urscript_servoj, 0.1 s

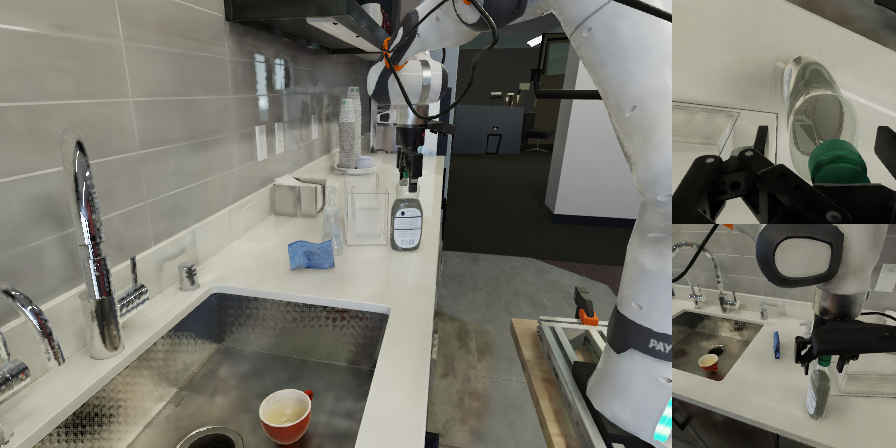R joints -31 34 -32 -93 22 121 -92, 363 -575 176, 0 0 -100, -37 93 0, 79. Camera 287 548 427, 23 -93 -30, -97 -24 0
servoj([-0.5401, 0.5857, -0.5670, -1.6240, 0.3795, 2.1085, -1.6085])
rq_move(25)

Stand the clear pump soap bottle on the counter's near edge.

servoj([-0.5342, 0.5780, -0.5723, -1.6260, 0.3777, 2.1052, -1.5923])
rq_move(23)
